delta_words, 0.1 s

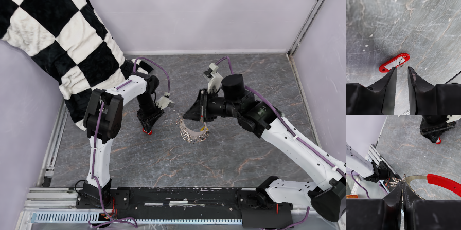R 26 678 384, -82 44 37, 57 68 45, 2. L -135 938 462, 19 93 -30, 55 -36 -75, 15. Camera 963, -3 87 49, 100 3 0

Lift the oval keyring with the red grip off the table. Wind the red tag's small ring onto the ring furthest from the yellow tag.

R right 0 tipaway 0 close 2 L left 1 away 1 tipaway 1 close 1
